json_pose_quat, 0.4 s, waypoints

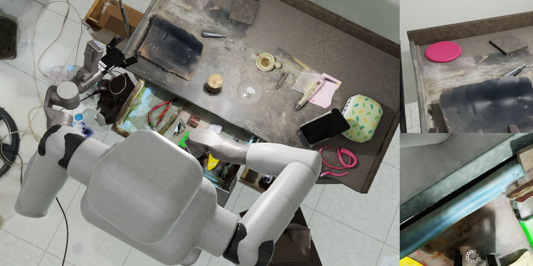R 185 -19 -73, 0 0 -100, 54 84 0, 23. L 363 338 163, 92 -25 -29, -27 -96 -2, 70. Camera 67 -79 1259, 14 7 -99, 47 -88 0
{"right": {"position": [0.185, -0.019, -0.073], "rotation": [0.002, 0.283, 0.959, -0.001], "gripper": 0.023}, "left": {"position": [0.363, 0.338, 0.163], "rotation": [0.074, 0.794, -0.114, 0.593], "gripper": 0.070}}

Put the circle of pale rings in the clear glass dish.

{"right": {"position": [0.183, -0.018, -0.079], "rotation": [0.001, 0.283, 0.959, -0.001]}}
